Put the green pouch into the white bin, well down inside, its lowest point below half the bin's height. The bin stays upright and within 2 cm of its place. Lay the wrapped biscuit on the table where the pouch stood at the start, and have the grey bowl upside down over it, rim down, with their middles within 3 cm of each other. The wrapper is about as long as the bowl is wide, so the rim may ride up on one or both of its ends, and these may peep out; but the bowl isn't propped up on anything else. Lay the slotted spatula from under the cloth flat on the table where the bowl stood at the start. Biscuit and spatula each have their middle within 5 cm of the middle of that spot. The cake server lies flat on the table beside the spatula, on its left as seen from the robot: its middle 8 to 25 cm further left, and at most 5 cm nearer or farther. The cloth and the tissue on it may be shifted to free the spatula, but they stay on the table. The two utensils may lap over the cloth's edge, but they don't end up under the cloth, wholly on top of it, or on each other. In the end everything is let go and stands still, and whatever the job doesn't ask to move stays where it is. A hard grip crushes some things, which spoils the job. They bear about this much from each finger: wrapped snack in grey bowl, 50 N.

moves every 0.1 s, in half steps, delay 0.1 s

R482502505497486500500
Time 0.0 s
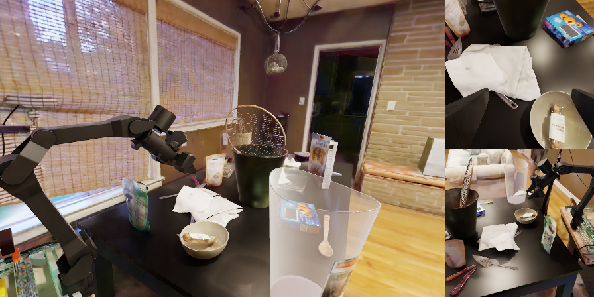C513 R470563434554564555570502429085

R462504512493474499500
R436508518487456499491
R419508521484444499491
R411510522482438500492
R408510525482436500500
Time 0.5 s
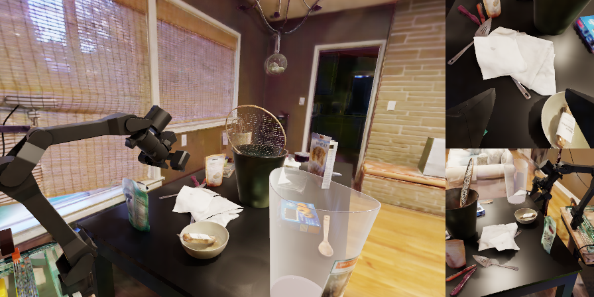C513 R456564438535569563589496455074

R408508525482436500490
R409508523483436498500
R408510522483436498491
R408510522482436500500
R408510522482436500491
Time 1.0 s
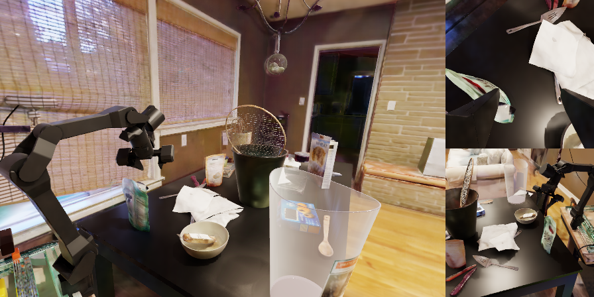C513 R432567443499579561599493511060

R409508521482438500500
R415508520484440499491
R418508520484442499500
R437506516487454499495
R454504510490466499500
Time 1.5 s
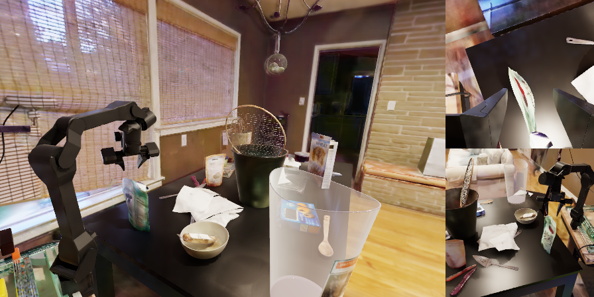C513 R411569447472587541580498560047

R479500505497484500500
R493500502
hold
hold
hold
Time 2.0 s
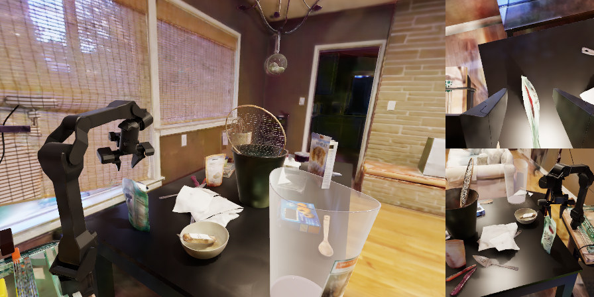C513 R407570448468588535573500568047

hold
R497520500497496497500
R493540499493492493500
R493550499491490495491
R496544499494492495491
R499538501497496497490
R497534503499498499493
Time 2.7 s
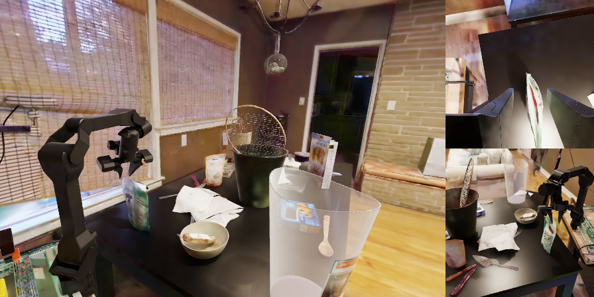C513 R406579448469591529569501573034

R500520506506508503483
R500508508513518504494
R502502513519526506490
R504500514522528509500
R506500514523528510500
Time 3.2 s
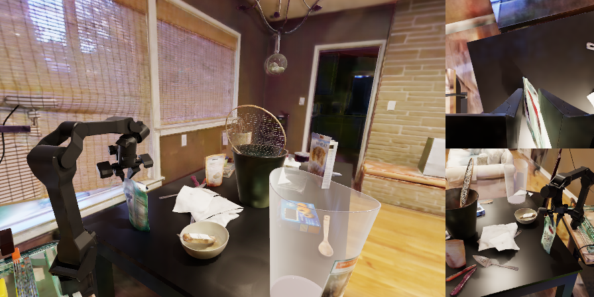C513 R406582450471587541577496563014

R505498512525528511500
R505500512523528513500
R506500514525526514500
R508498512525526514500
R506498511526524516500
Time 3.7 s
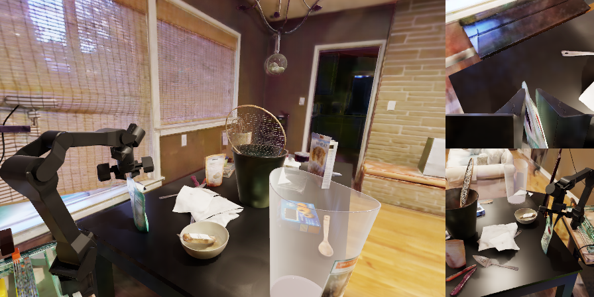C513 R407582454476572565591493541011

R505500510525522517500
R505500510525520520500
R505500507519516517500
R504500504515512513500
R503498503509506505489
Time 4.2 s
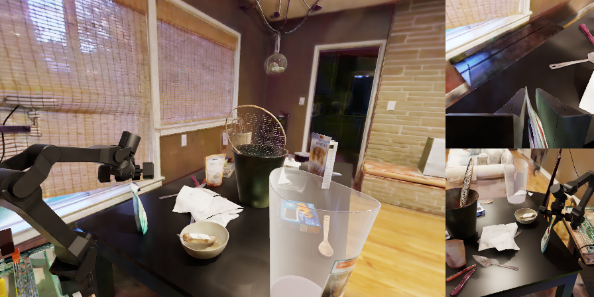C513 R409581456480554582597500524011

R500500500503502503489
R500500500500500500495
hold
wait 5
R514480496496508499496
R528458493491514495496
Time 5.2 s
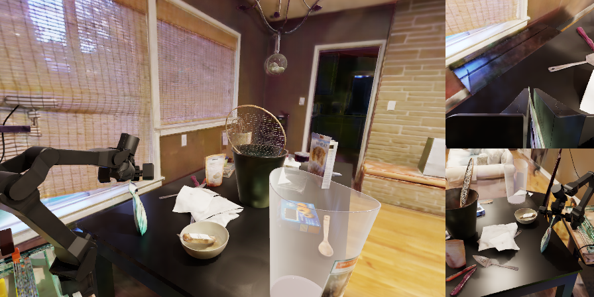C513 R409581456481552583598502522004

R547430496497520492496
R555416501504522490496
R567400512513524488496
R576390520522526485496
R599390521522530482496
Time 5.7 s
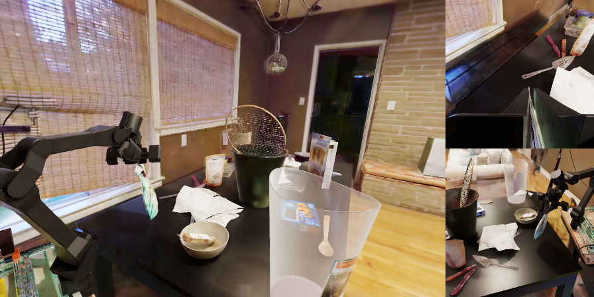C513 R422561458500550587600493504004

R617394519519534482496
R634406507516536482496
R639414501513538482496
R640416488512538481496
R636414480512538481496
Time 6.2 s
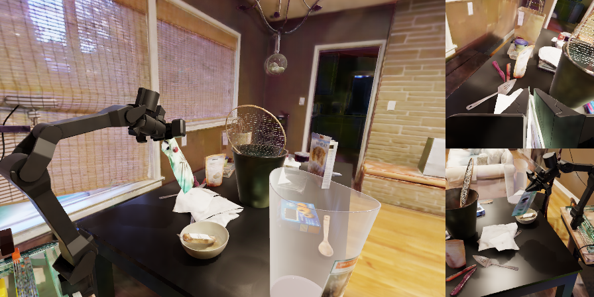C513 R453537461533534588594480473004

R631410464513538479496
R627410458512538478496
R624412442510540477496
R621412434509540478496
R618422423507540480496
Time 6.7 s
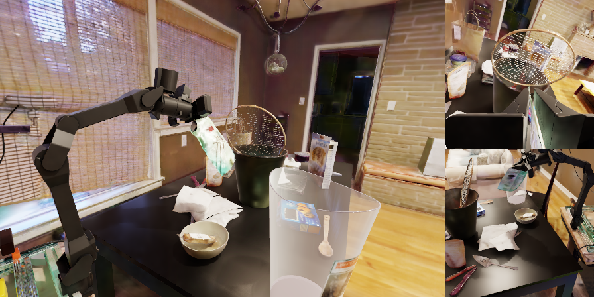C513 R486516451565517574575468442004

R617430411506540481496
R608444406502538483496
R598448403499536483496
R584452398496534483496
R575454395495534482496
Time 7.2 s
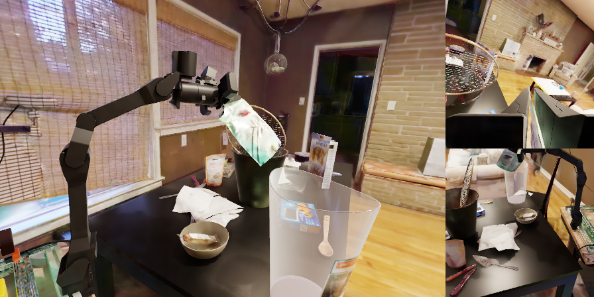C513 R514500428587504549546460421004

R573468391491534486496
R577486389491534492496
R577514402492532500496
R579542418492528506496
R565556445505522512496
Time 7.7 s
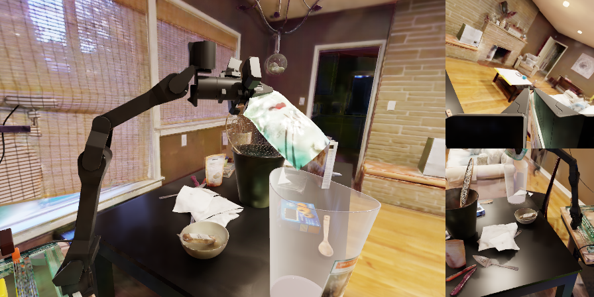C513 R534498402598500522519452415004

R556560459518518516496
R546560466525516517496
R546560466525516517496
R545562462525520517496
R542562462526520516496
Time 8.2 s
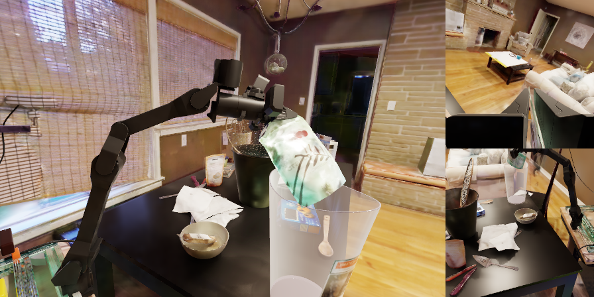C513 R547513392599511507511467406004

R540560461528520514496
R539562462526520513496
R535564461526520513496
R533566460525520511496
R530564457525520511496
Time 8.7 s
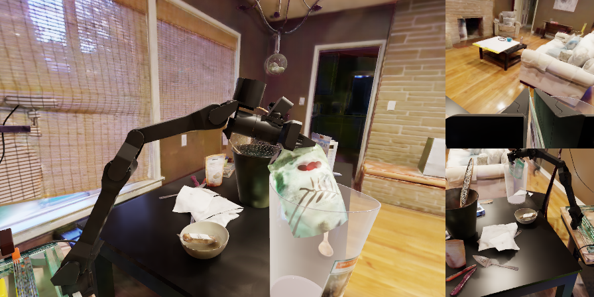C513 R557528382597523493496490401004

R527564452525522511496
R522556461520518510496
R515548471513512509496
R508526485506506505496
R503510494
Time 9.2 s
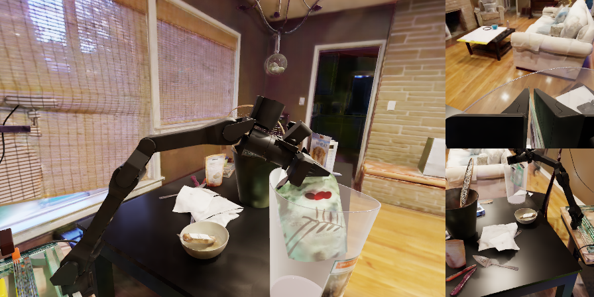C513 R562542372593533484481505402004

hold
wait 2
R502506486499498501496
R507512471496496504496
R511522464491494508496
R512526465489490509496
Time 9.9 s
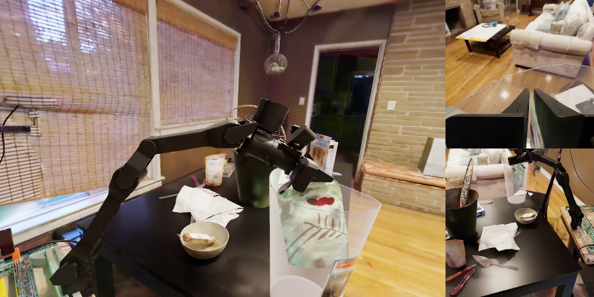C513 R563544368592535485482503402004

R511524485488488508496
R509522502486486506496
R508514512488484505496
R509516514489484503496
R508514512492486503496
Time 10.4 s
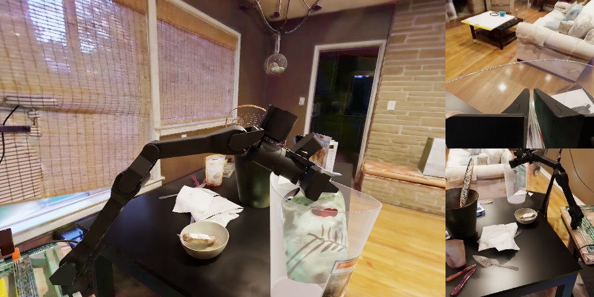C513 R565549367592539492494492400004

R508516515495486503496
R508518515497486503496
R509520514502488504497
R508520515506490503497
R508522515507490504497
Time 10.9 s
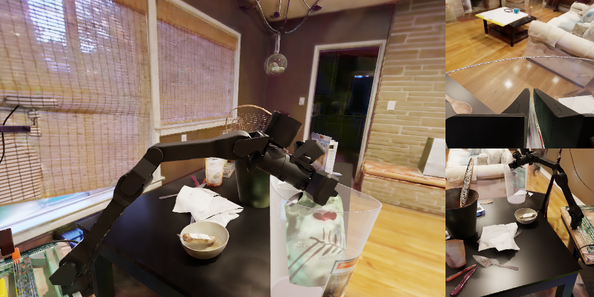C513 R567554371591541501506490401004

R508520512507492504497
R506518508510494504497
R505516507513496504497
R506516505513498504497
R504514504513500504497
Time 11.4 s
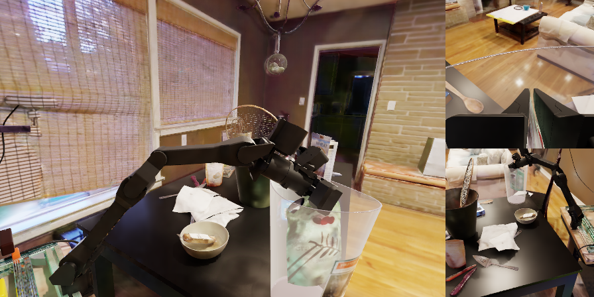C513 R568558373590543509511499401004

R504512504511500502497
R503510503510500501497
R503510503511500502497
R501506501506500503519
R500502500503500500519
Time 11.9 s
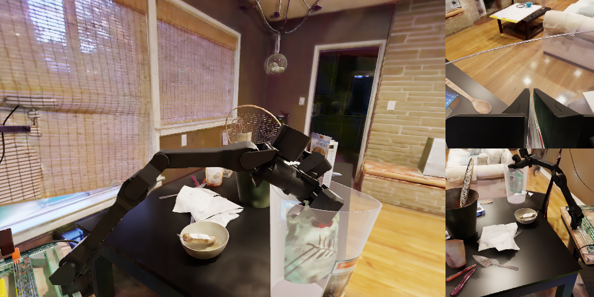C513 R569560374589544513510509401004

R500500500500498500517
hold
hold
hold
hold
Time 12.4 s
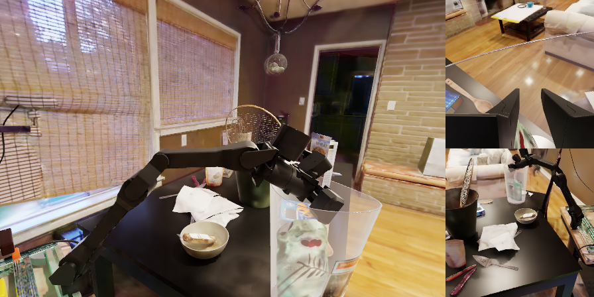C513 R569560374589544514511509401022

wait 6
R501486499500502494500
R504470498499502489500
R505460497501502484500
R504452498502500483500
R501442501502500480500
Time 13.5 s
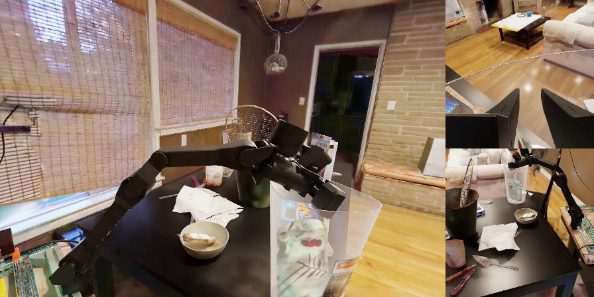C513 R570555374592537513511508401022

R499432504502502477500
R488416516503500476500
R479406527503500476500
R455420556502494486506
R435434581501492496506
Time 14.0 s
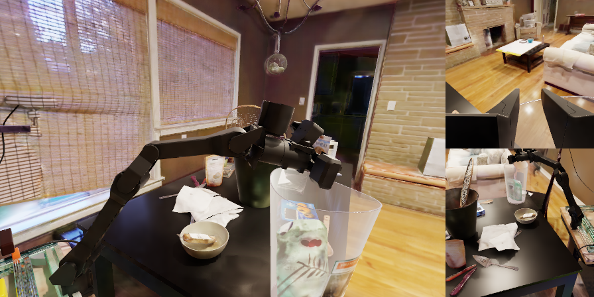C513 R567536378597519514513507401023

R418468607501486511510
R413498618498482520505
R410534613495480530510
R408558608492480536506
R413588588488482543510
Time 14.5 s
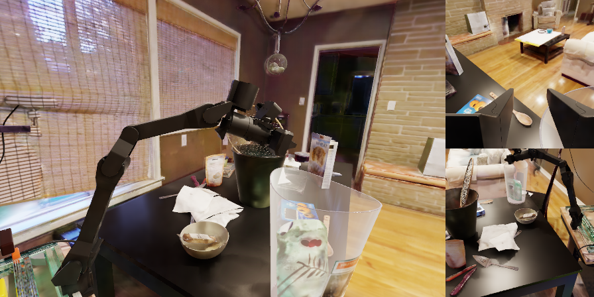C513 R546532405591532527526508404036

R418608574484484548505
R415620556482486551509
R413624546480486552506
R417624530477490552509
R417622517477492552505
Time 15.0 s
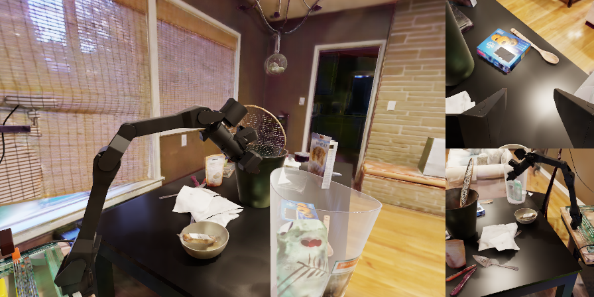C513 R524559421565570530536508407049

R414618506476492551507
R412614499476492551500
R406604491473492551506
R403598486470492551500
R403584480472494550500
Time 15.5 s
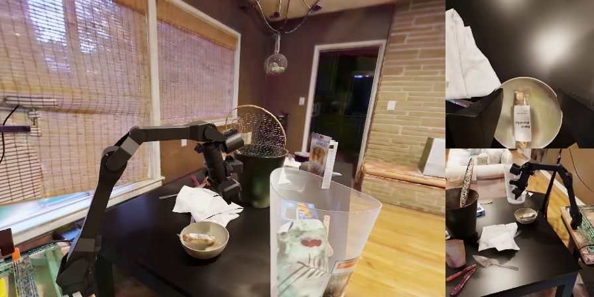C513 R502587422526595515540504408056

R407572475471496547500
R425548479479496535500
R444532482484496526500
R474516490491498513500
R491506498
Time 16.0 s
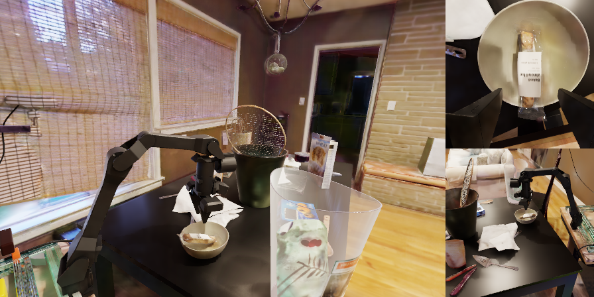C513 R483600417494600497542500409057

hold
hold
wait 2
R500526497
R500554497
R500572497500500500494
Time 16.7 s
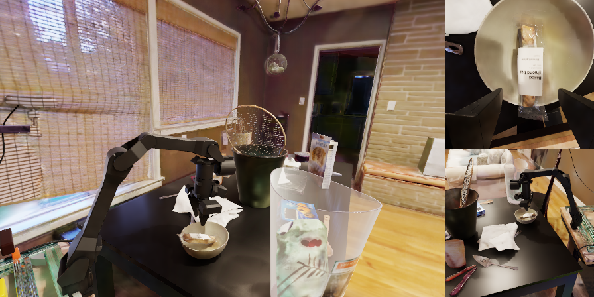C513 R482604417493600496543499410057

R500574497501500499494
R500562497501500499490
R500550500
R503526503500500500487
R501510501500500500487
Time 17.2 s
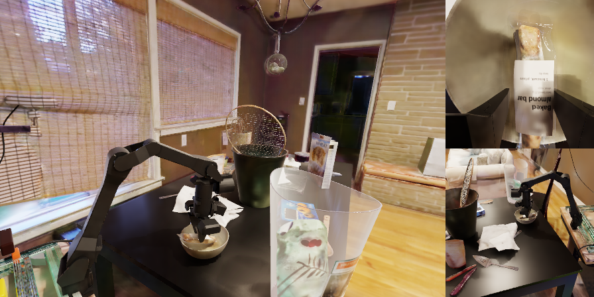C513 R482619416494600497542500409042

R500500500500500500487
R500500500500500500489
R500500500500500500487
R501498501500500500491
R500500500500500500493
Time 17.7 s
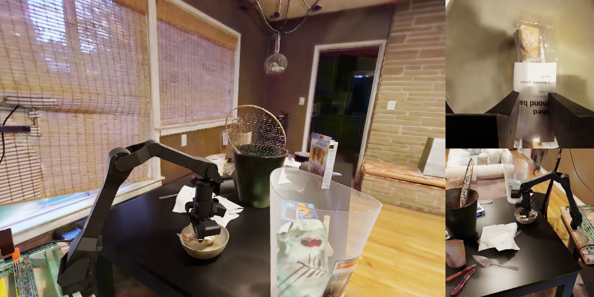C513 R482619416494600497542500409022

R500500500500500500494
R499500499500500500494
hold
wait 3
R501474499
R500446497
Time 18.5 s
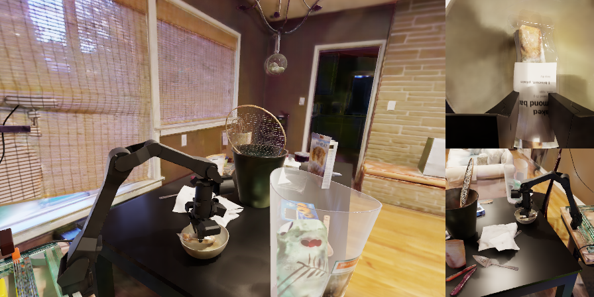C513 R483619416494600497542500409022

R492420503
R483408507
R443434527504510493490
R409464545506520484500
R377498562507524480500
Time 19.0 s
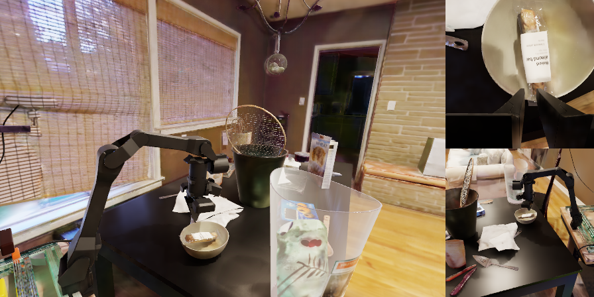C513 R475601419497600498539499408013

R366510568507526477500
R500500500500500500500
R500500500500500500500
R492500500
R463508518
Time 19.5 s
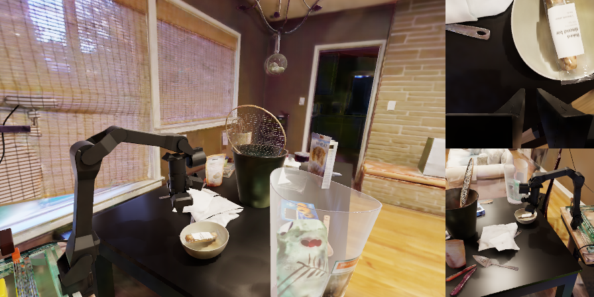C513 R462601426507600500530498405012

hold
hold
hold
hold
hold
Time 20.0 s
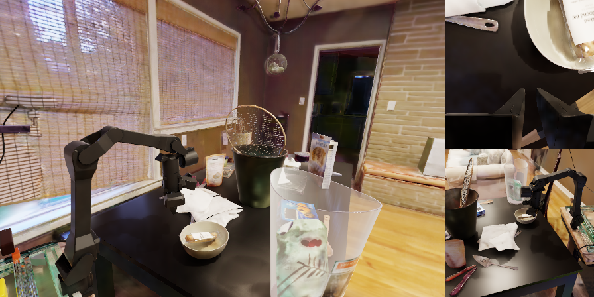C513 R459602428507600500529498404012

R519498493500494503538
R537498485497490506538
R564496474498482509530
R579496469495478512508
R584494466496476513505
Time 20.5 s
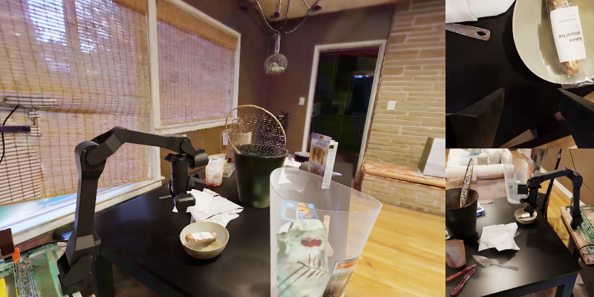C513 R468601424503600500536498407053

R582494466496476513505
R562496472496482510506
R546498482496486507500
R521500492499494504500
R508500497
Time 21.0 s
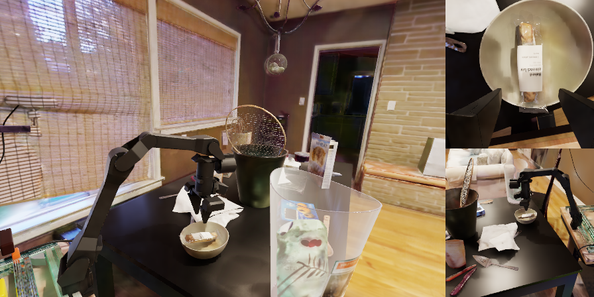C513 R484600418494600497551500414058

hold
hold
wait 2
R497520500500498500500
R500538500
R497558500497496500493
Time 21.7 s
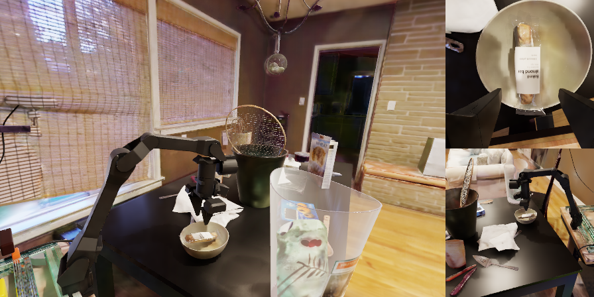C513 R484603417494600497551500414058

R499564501497496500493
R497560500499496501492
R497552500
R499542499500498500495
R500536500
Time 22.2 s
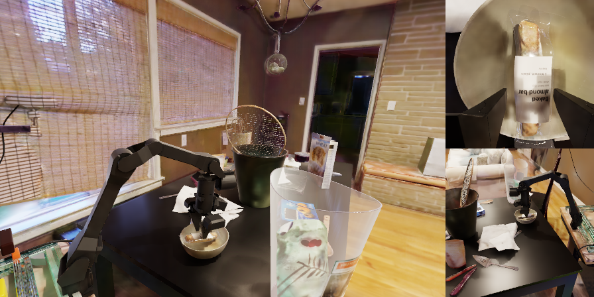C513 R484617417494600496553499415048

R500520500500498500493
R500508500500500500493
R501500501500500500486
R499500499500500500486
R500500500500500500486
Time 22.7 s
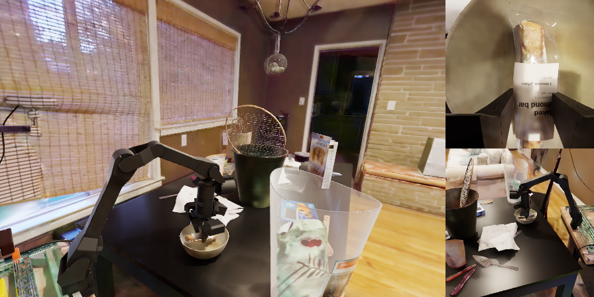C513 R484620417494600496554500416029

R500500500500500500490
R500500500500500500493
R500500500500500500492
R500500500500500500493
R500500500500500500493
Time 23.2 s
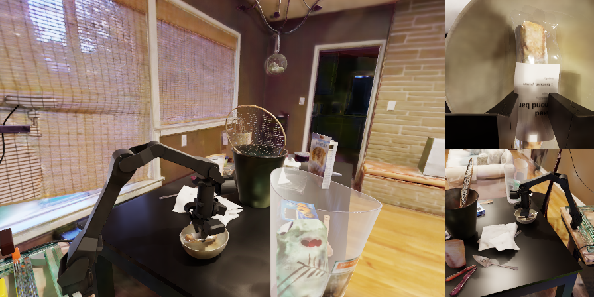C513 R484620417494600496554500416022

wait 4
R500474500
R499446499
R492418503
R483408507
R442432526503512494490
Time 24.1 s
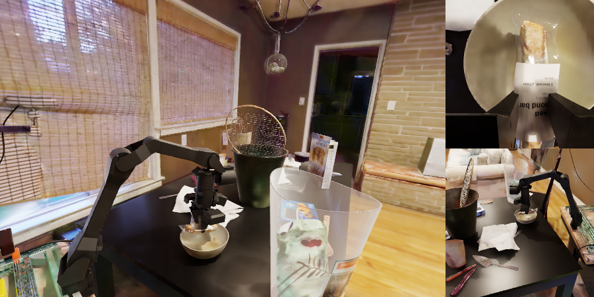C513 R483609418494600496554499416022

R405464544504524490490
R374496559506532487490
R363508566508534485490
R356516565506534487490
R358516566506536487504
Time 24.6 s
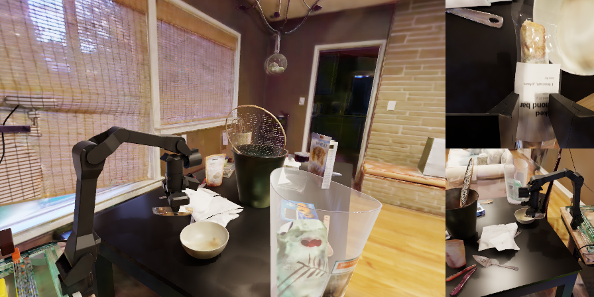C513 R456603431503600500534498406021

R358516566506536487500
R358518566506536484500
R385542553505528488490
R413564540505522491490
R459584519501512496490
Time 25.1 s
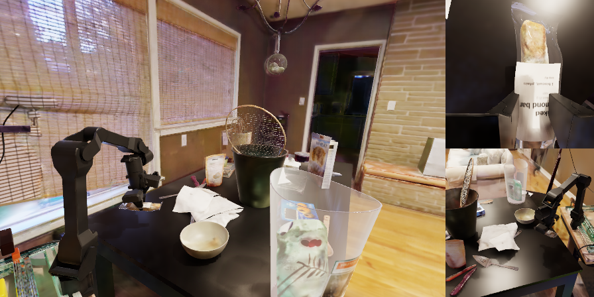C513 R424610446516599501507500400021

R485592508500504497504
R503572500
R501546501
R500526503501498501490
R500522497
